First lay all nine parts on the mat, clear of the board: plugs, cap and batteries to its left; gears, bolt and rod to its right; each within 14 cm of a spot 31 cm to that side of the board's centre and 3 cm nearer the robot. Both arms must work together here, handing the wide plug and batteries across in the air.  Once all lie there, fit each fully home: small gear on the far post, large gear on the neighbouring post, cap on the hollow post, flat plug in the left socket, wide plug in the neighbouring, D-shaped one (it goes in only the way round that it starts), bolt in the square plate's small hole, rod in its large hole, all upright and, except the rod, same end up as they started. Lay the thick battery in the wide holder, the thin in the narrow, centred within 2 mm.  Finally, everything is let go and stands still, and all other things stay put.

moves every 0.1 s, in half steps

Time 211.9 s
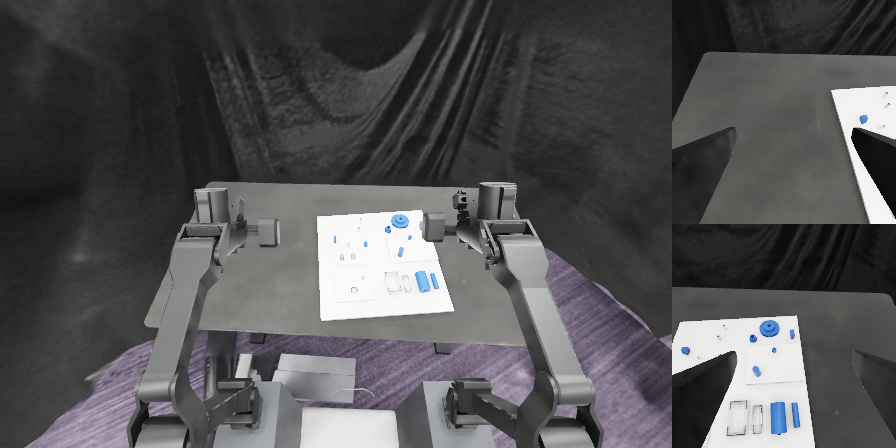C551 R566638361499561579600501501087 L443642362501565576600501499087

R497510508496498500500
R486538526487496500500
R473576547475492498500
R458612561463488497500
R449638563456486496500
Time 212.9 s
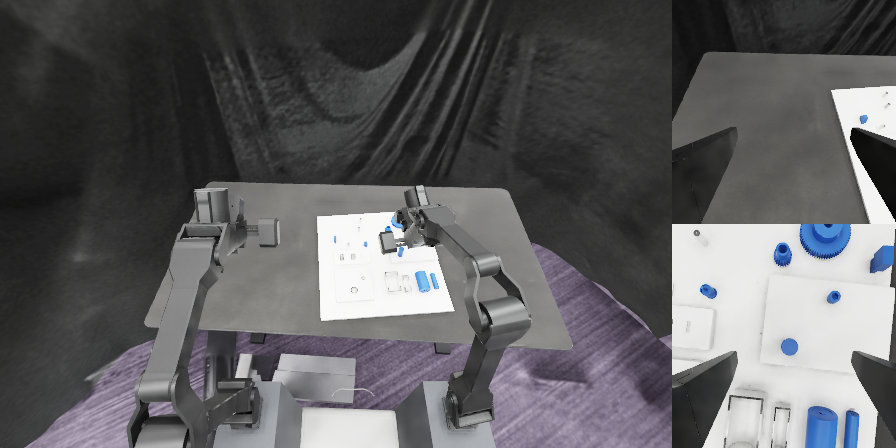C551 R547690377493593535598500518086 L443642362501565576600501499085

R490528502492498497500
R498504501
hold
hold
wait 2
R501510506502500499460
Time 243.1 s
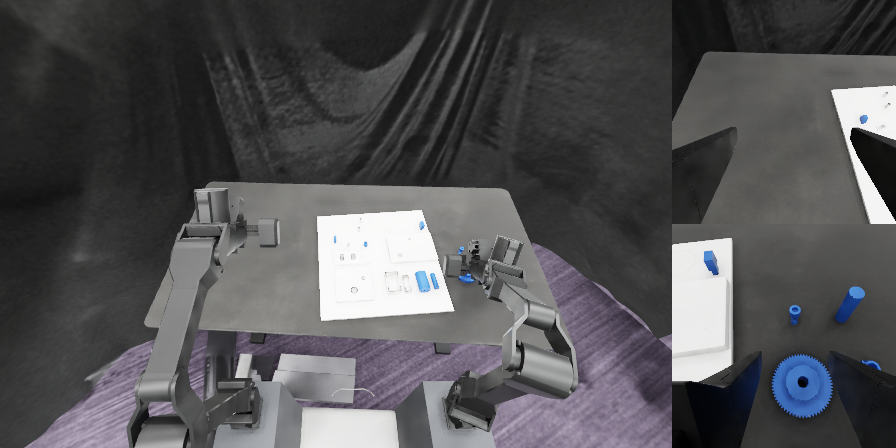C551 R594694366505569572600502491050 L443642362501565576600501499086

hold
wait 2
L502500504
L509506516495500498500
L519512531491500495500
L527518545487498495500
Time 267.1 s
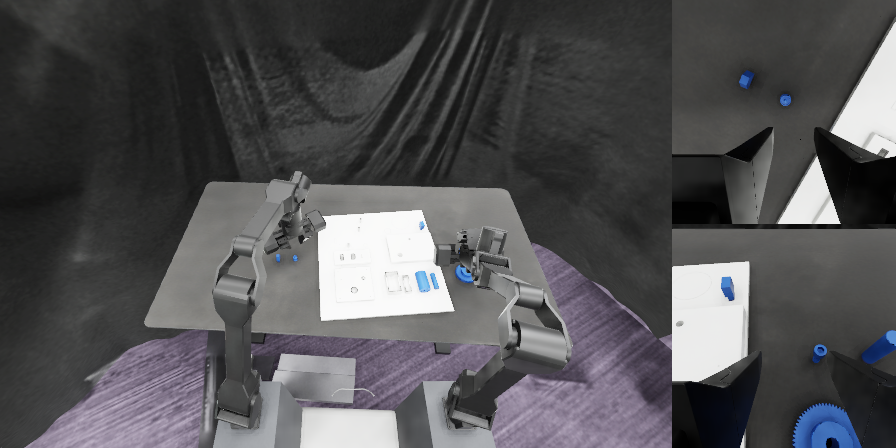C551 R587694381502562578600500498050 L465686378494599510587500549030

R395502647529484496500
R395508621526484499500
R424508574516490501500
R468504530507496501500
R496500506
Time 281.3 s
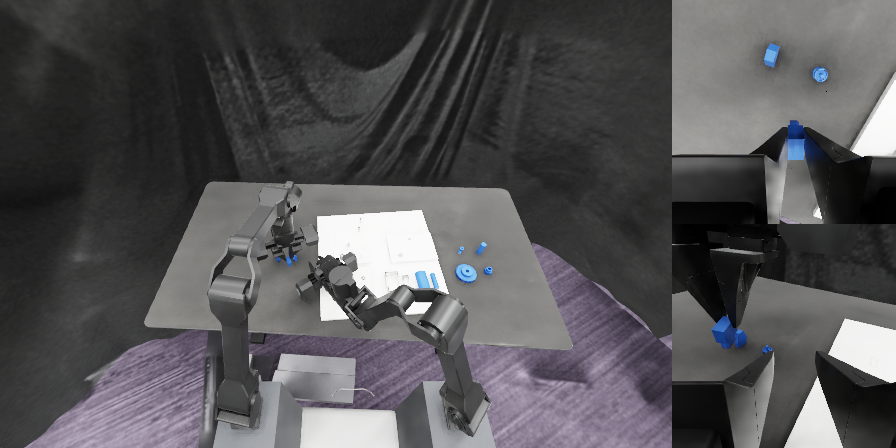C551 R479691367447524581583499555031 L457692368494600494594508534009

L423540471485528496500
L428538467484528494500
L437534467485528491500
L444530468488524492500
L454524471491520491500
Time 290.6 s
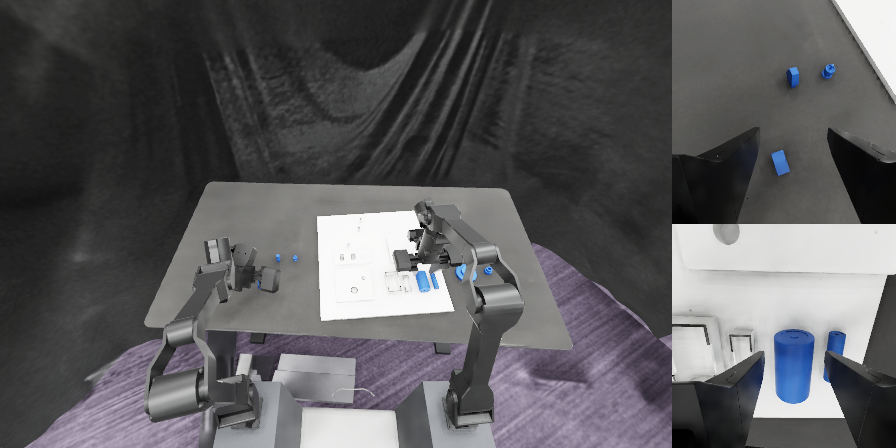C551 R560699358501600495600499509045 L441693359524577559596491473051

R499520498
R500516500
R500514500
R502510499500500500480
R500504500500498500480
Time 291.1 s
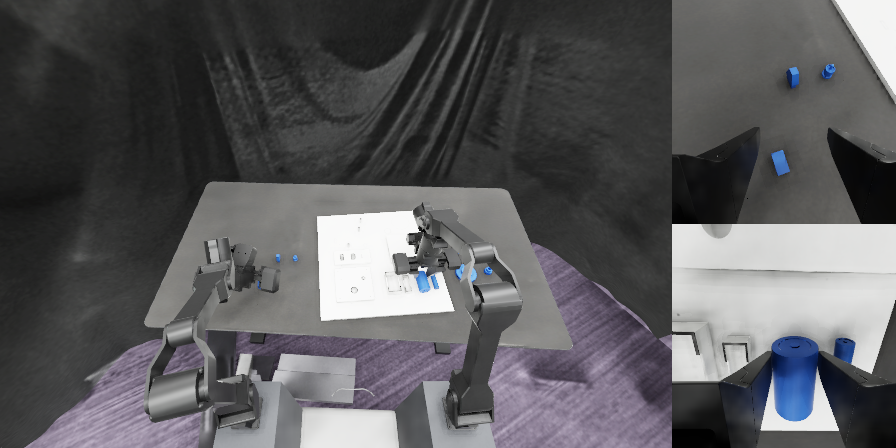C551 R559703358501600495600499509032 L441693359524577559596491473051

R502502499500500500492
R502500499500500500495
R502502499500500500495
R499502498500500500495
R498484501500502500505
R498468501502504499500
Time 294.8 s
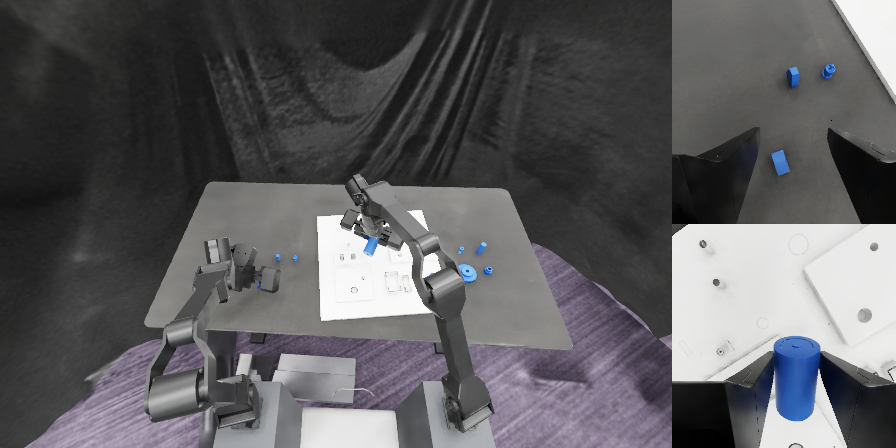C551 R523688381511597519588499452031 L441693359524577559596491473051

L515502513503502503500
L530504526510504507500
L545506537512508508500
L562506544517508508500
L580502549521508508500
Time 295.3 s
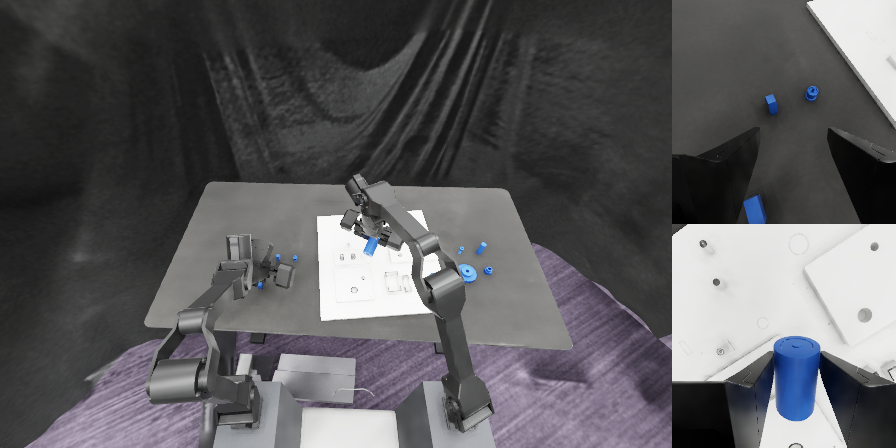C551 R523688381511597519588499452031 L452694367524572565594499467051

L598500546524510504500
L610498540525510502500
L624494531528510498500
L634488518530510493500
L636486504528510489500
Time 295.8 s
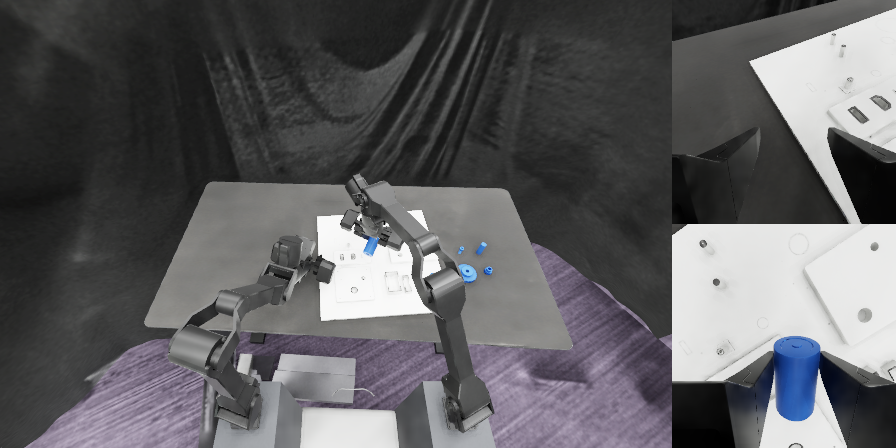C551 R523688381511597519588499452031 L478693375529557577591508460051

L631484489526510486500
L625480476525508482500
L610482467522508481500
L595484463518508481500
L576488463512506483500
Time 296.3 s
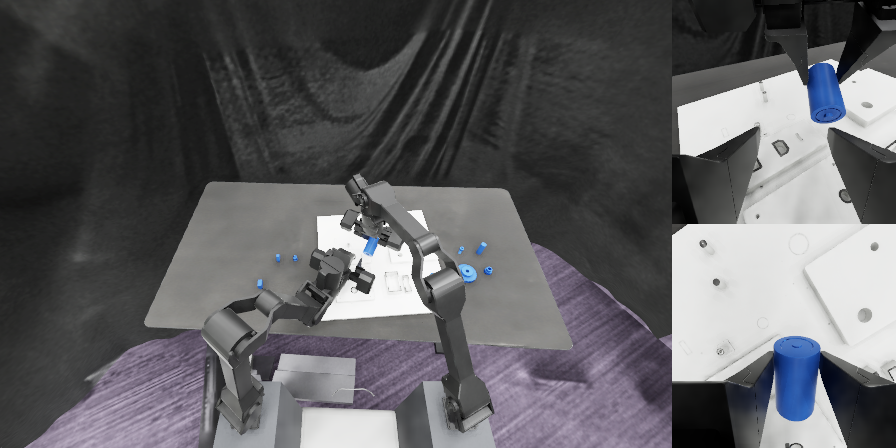C551 R523688381511597519588499452031 L510689368543534584588503453051

L557490470508504488500
L532494483505502491500
L510498493
hold
hold
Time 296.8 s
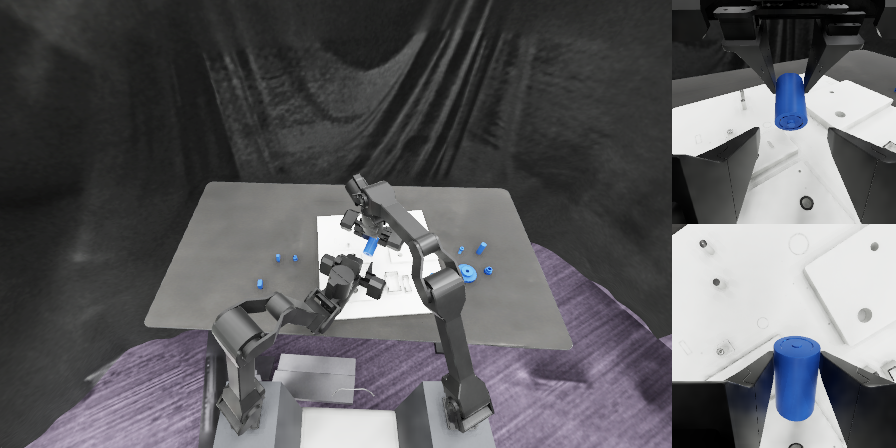C551 R523688381511597519588499452031 L516688364546529584588500452051

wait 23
L505502506
L507506515
L507506516
L507504510500498500500
L504504509
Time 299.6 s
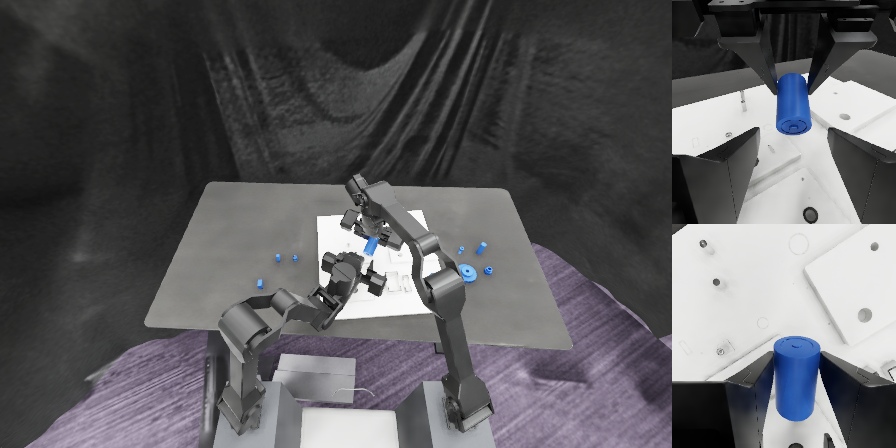C551 R523688381511597519588499452031 L517689367545529584588500453051

L507504510
L505504511
L504504509
L504504509
L502502505
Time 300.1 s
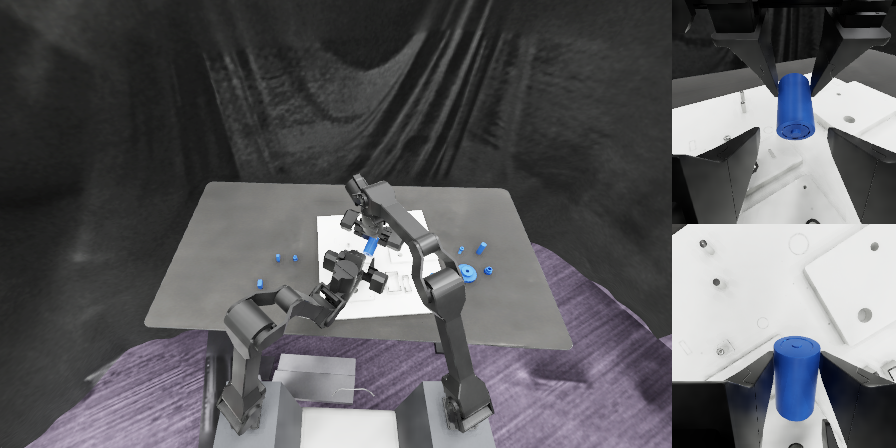C551 R523688381511597519588499452031 L518690370544529585589500454051

L504500505
L505504506
L506504508
L504504509
L503502507
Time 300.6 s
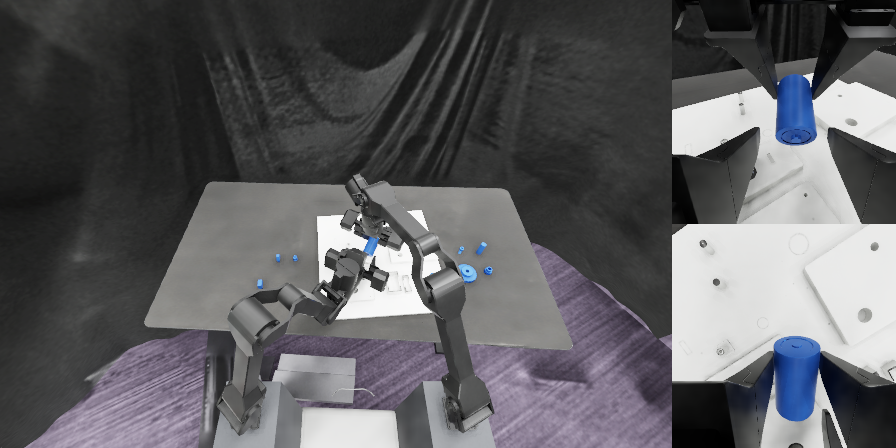C551 R523688381511597519588499452031 L519690371544529585589500454051

L503502507
L503504507
L506504508
L506502508
L504502505
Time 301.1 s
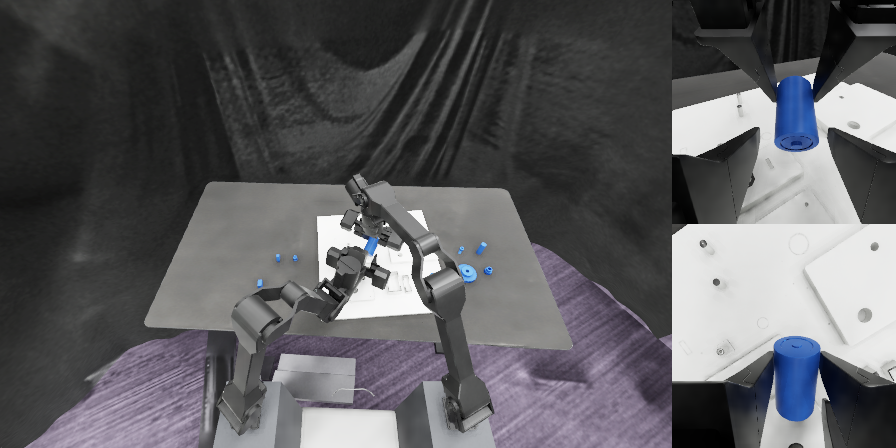C551 R523688381511597519588499452031 L520691373544529585589500454051

L501502502500500500474
L498502501501500502474
L500500500500500500487
L500500500500500500495
L500502500501500502495
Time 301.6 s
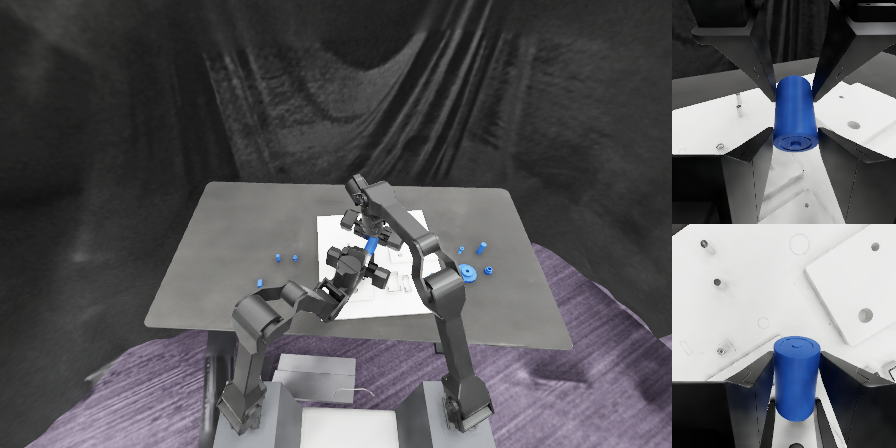C551 R523688381511597520588500453031 L520691373545529585588500453030

L500500500500500500495
L502502499500500500505
hold
hold
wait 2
R499500498500500500523
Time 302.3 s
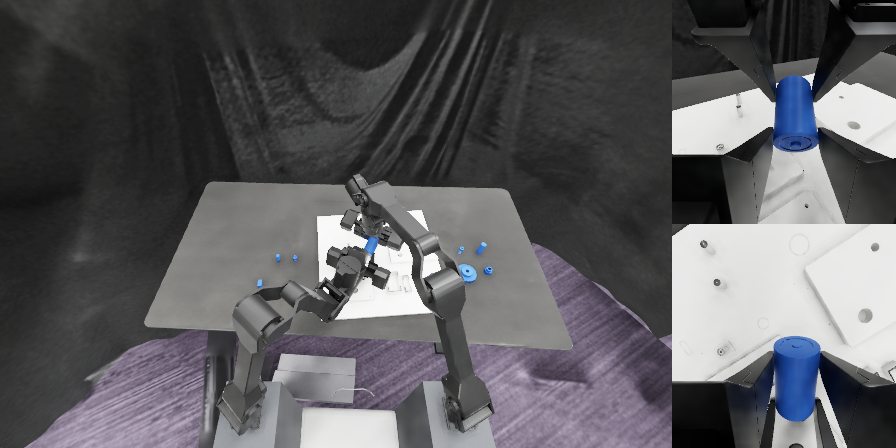C551 R523688381511597519588499453035 L520691373544529585588500453030

R499500498500500500523
R500500500500500500515
hold
hold
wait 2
R502480499503500501500
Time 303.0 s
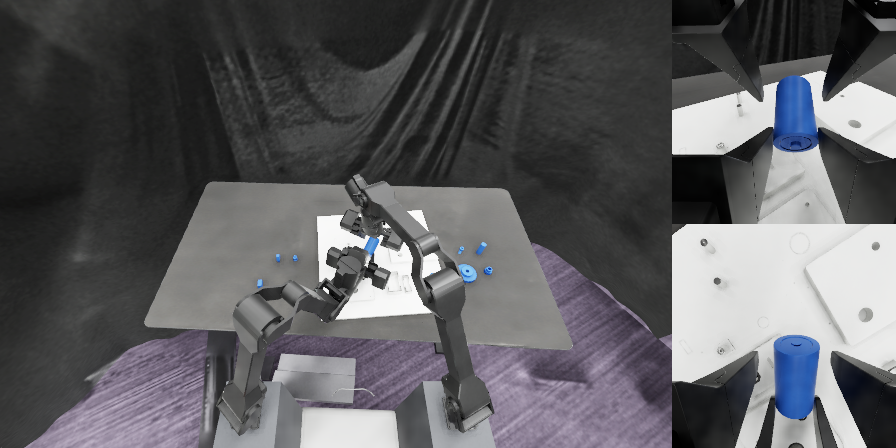C551 R523688381511597520588499453054 L520691373544529585589501453030

R503460501
R502448504505500502500
R502448504505500502500
R501472502
R503488501
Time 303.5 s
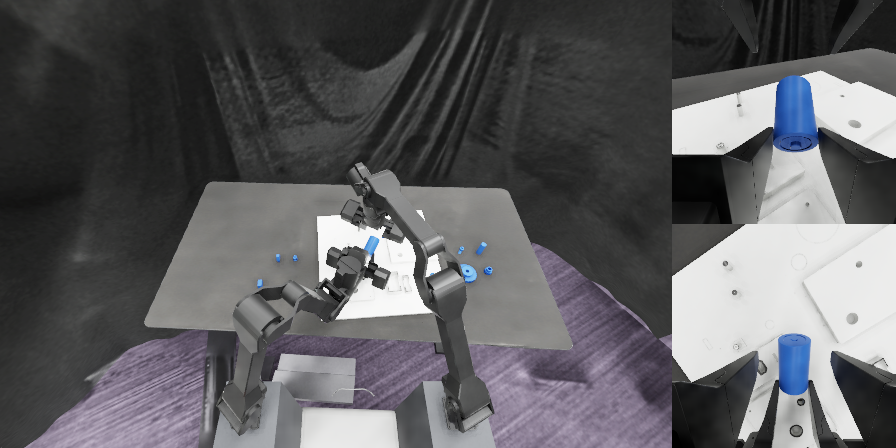C551 R523678381510597523588502453054 L520691373544529585589501453030

hold
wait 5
L482498504498498501500
L435504503493488503500
L375508500487474506500
L326518485481464506500
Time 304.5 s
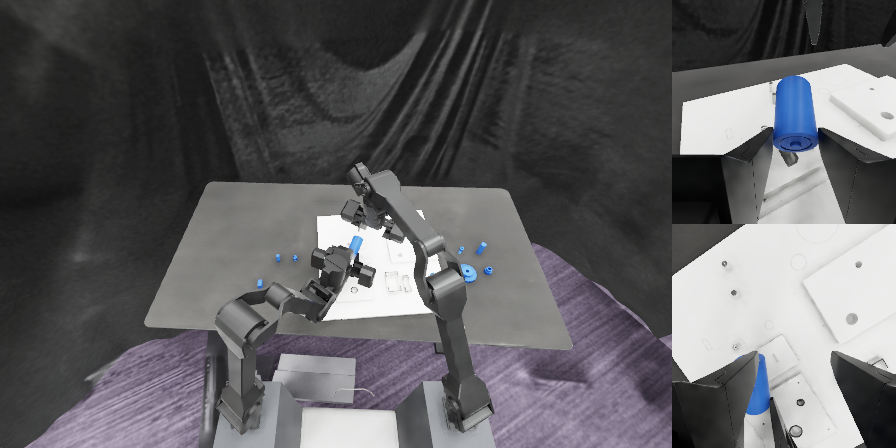C551 R524678381510597523588502453054 L503692373534535588593501464030

L299526464478458505500
L293538441477454506500
L307544423476454505500
L338546415479460503500
L379542423483468501500
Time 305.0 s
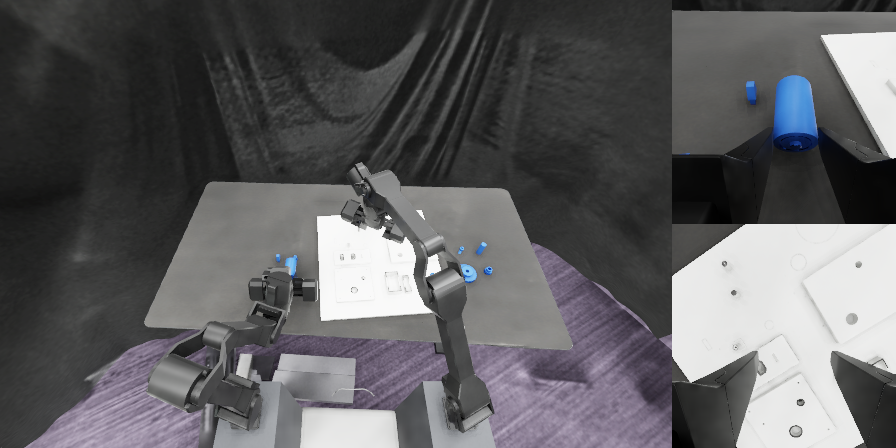C551 R524678381510597523588502453054 L457700357499552586600501500030

L430528448489480501500
L473512479496492500500
L496502495
L499500498
hold
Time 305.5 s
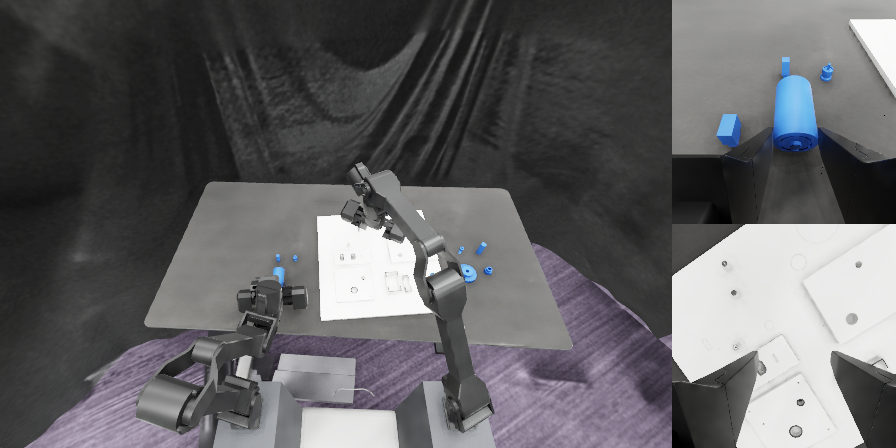C551 R524678381510597523588502453054 L451702353494554584600501506030

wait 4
L500508500
L500516500
L500518500
L500514500
L500508500498500501521
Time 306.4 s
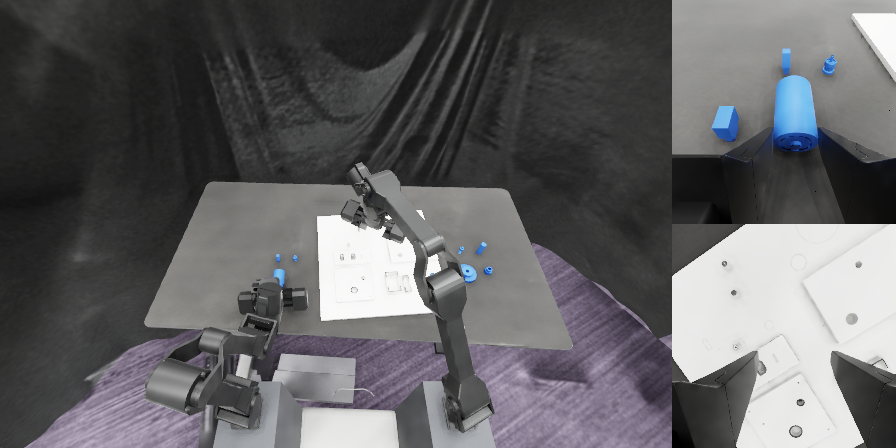C551 R524678381510597523588502453054 L451704353494554584600501506034

L500504500498500501521
L500500500500500500513
hold
hold
hold
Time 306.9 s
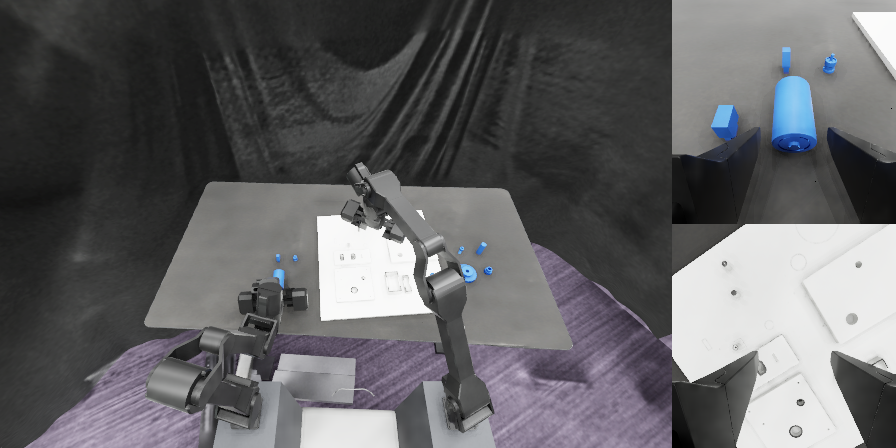C551 R524678381510597523588502453054 L451705353494554584600501506050

hold
L500480500
L500460500
L507446501
L513444500
L510464502
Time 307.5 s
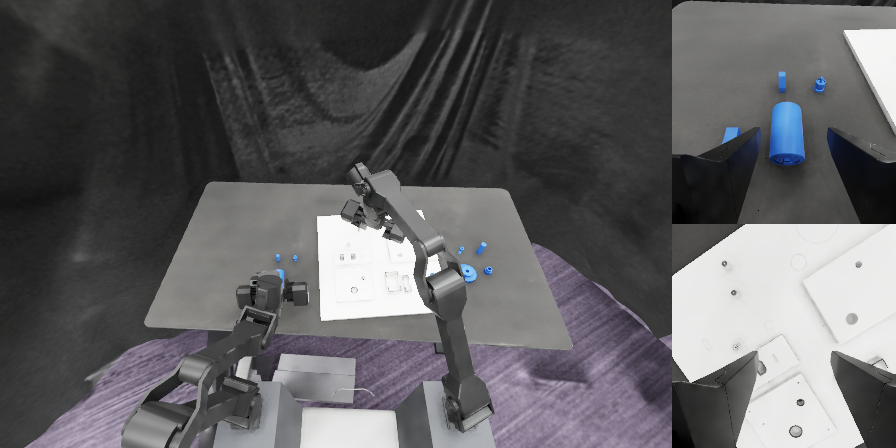C551 R524678381510597523588502453054 L453695353494555583600501506050

L503486501
hold
hold
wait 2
R504502500
R517508499497494497500
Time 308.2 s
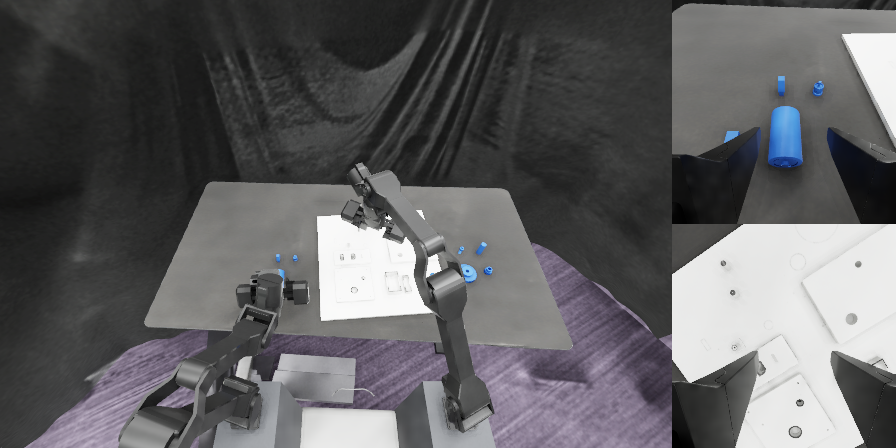C551 R524679381510597522588502453054 L453694353494554584600501506050

R536518497493488494500
R554524493489482494500
R569530486485478496500
R579536480483474497500
R583540475483472497500
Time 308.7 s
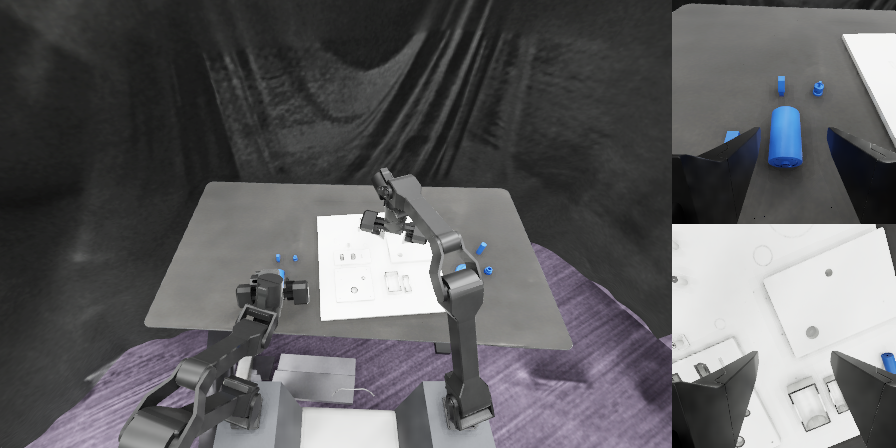C551 R540685378510599513595494470054 L453694353494554584600501506050

R586542467482470499500
R585542459483468501500
R581542452483468501500
R573540449484470503500
R564536449485474507500
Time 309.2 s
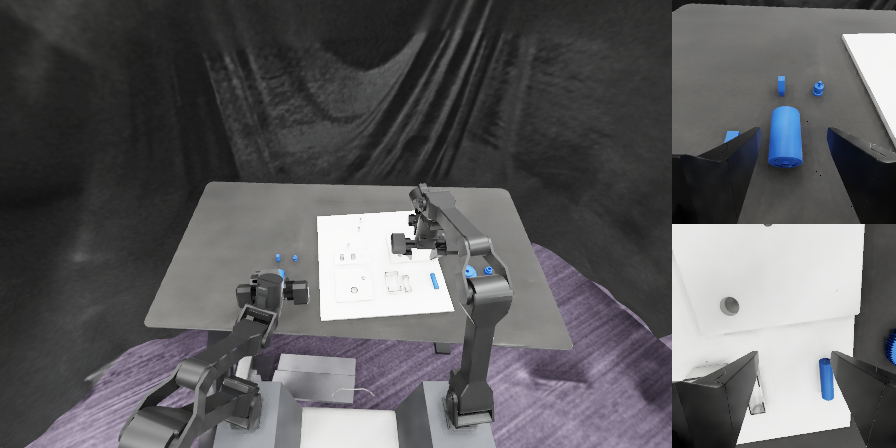C551 R559694369507600501600493494054 L453694353494554584600501506050

R555532451490476507500
R542526457492480506500
R531520466493486503500
R517512479495492504500
R507504490
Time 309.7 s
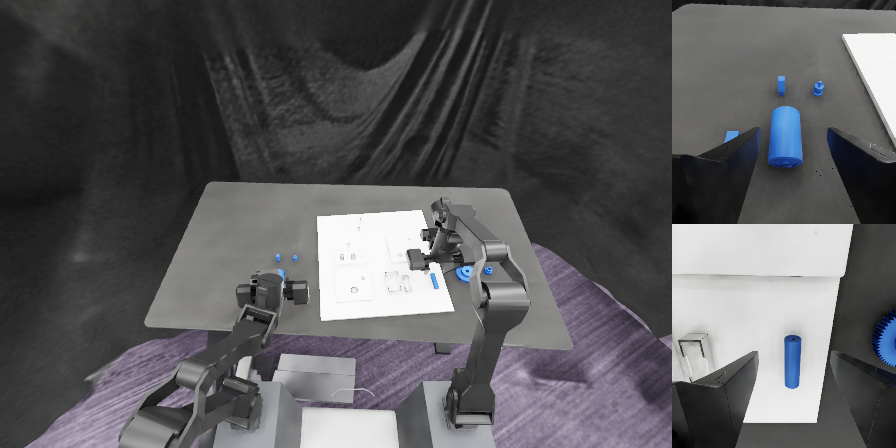C551 R569700360501600495600499509054 L453694353494554584600501506050

hold
hold
hold
hold
R500512500502500499472
R499524498502500499472
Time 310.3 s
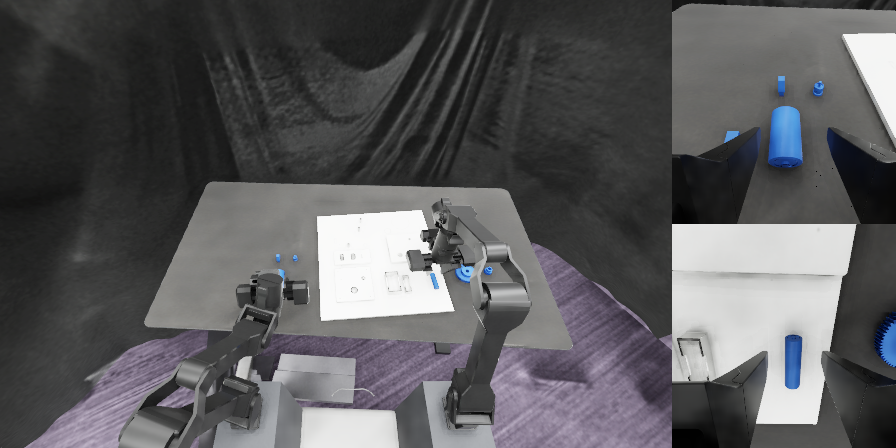C551 R569701359501600495600500510029 L453694353494554584600501506050

R499520498502500499486
R500514500500500500508
R500516500
R498510501500500500481
R500504500500500500482
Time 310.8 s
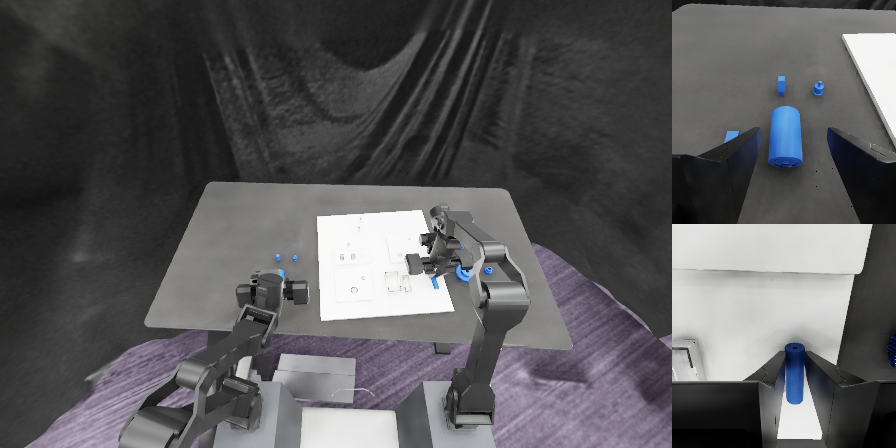C551 R569705359501600496600500510013 L453694353494554584600501506050

R500500500500500500494
hold
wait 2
R500484500500502500500
R497468499502506499500
R494466501506520499500
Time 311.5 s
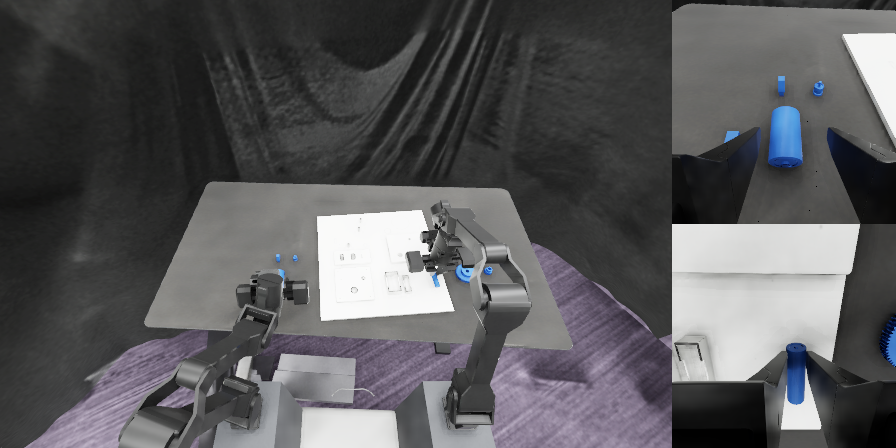C551 R569701359501600497600499506012 L453694353494554584600501506050

R490472502508532498500
R489476505509536500500
R488478503509536500500
R492482502506530499500
R494486501504524500500
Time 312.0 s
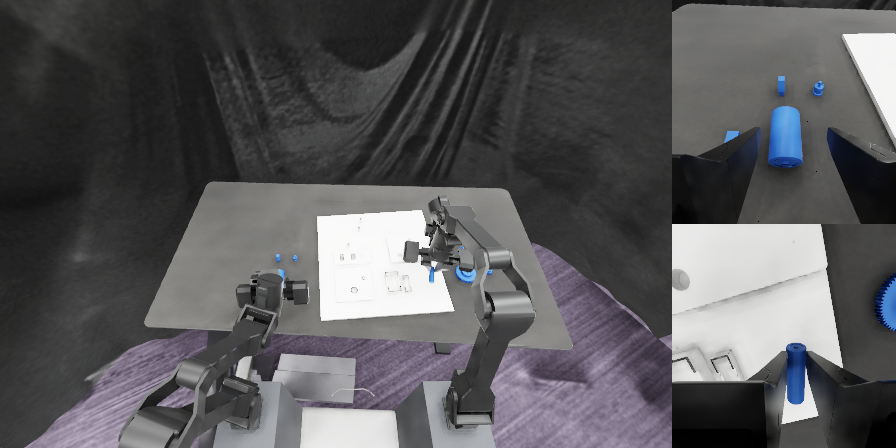C551 R566696360502600503598499478012 L453694353494554584600501506050

R496492502502512499500
R499496503
hold
hold
hold
R493500503
